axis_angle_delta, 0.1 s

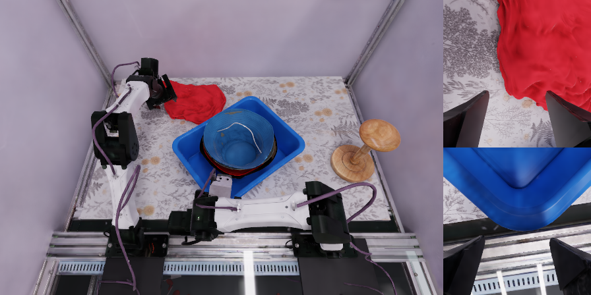R 76 40 107, 55 -11 -83, -18 -98 1, 80. L 559 265 86, 57 -1 -82, 33 -91 25, 71. Camera -123 12 859, 51 2 -86, 0 -100 -2

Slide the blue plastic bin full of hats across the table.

right position: 0.2 -0.1 0.5; rotation: 0.27 -0.96 -0.02 0.8
left position: 0.0 0.0 0.0; gripper: 7.0
